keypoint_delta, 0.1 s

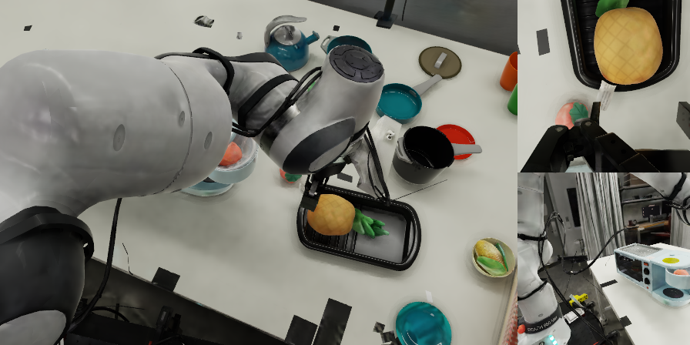R 107 738 365, -3 100 -1, -36 -2 -93, 74. Camera 874, 0 88 48, 100 0 0

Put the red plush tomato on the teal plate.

R478506556499498511516502494
